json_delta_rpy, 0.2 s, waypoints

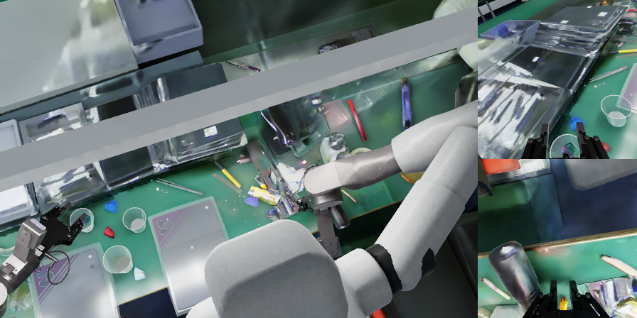R 243 -283 17, 11 -14 -98, 35 93 -9, 16. L 470 250 124, 49 -81 -34, -87 -45 -18, 37. Camera -58 94 1329, 36 -19 -92, -47 -88 0

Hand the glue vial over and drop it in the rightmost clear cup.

{"right": {"position": {"x": 5.0, "y": -2.1, "z": -1.2}, "rotation": {"roll": -1.5, "pitch": -1.5, "yaw": 1.5}, "grip": 0.23}, "left": {"rotation": {"roll": 0.1, "pitch": 0.0, "yaw": 0.0}}}
